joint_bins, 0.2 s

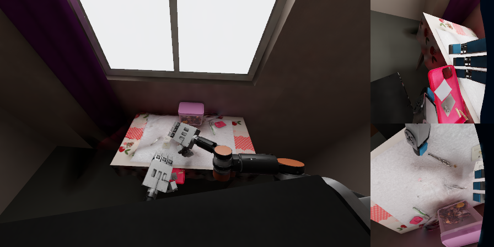R joints 136 -96 5 70 -19 -39 -137, 515 -74 59, 11 -48 -87, -98 -21 0, 141, tips -103 -34 149, -165 -202 126, -134 -217 126, -104 -235 124. L joints -84 -97 -22 70 -74 52 -82, 375 80 15, 17 35 -92, 97 13 23, 63, tips -101 51 143, -116 141 143, -85 152 141, -46 146 129. Torso joints 506. Base. Head -8 49. Camera 128 -9 706, 65 -9 -75, -13 -99 0

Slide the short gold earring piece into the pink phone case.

131 125 128 120 129 133 130 253 128 128 128 128 128 128 128 128 128 128 128 128 128 128 128 128 128 128 128 106 128 128 128 128 128 128 128 128 128 128 128 128 128 128 128 128 128 128
